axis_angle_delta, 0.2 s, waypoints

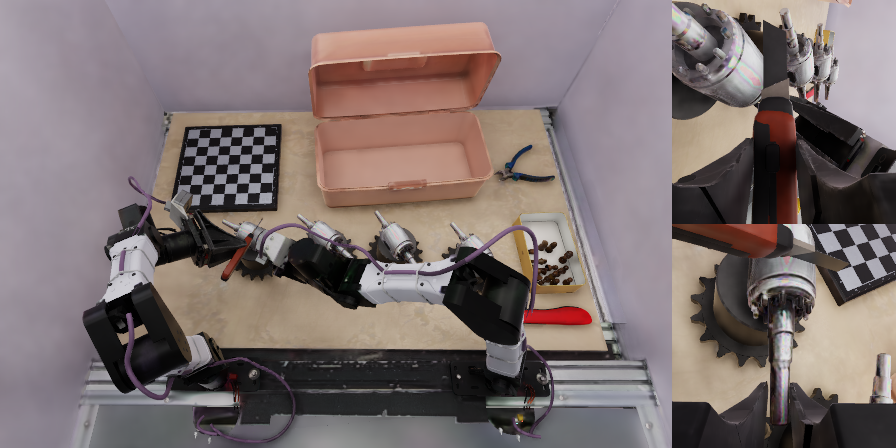R 244 149 97, 55 67 -49, 83 -43 35, 16. L 241 252 151, 48 -78 -40, 14 -38 91, 31. Camera -145 12 977, 47 3 -88, 2 -100 -3

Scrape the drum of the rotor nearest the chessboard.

right position: 0.0 0.0 0.0; rotation: 0.79 -0.33 0.51 0.4; gripper: 0.0
left position: -0.9 -3.0 -0.8; rotation: 0.02 0.24 -0.97 7.6; gripper: 0.0
